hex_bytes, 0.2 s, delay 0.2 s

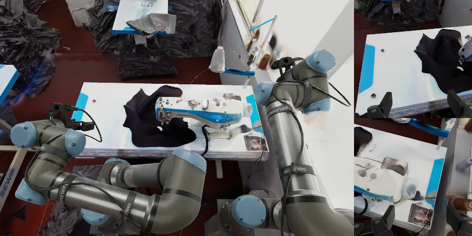R 433 711 589, -7 93 36, 96 -4 27, 83. L -396 775 466, 15 76 63, 98 -6 -16, 88. Camera 1083, 2 84 54, 100 -2 0

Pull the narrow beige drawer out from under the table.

8BBA3C99786775668F25359F6E88B0777915882002
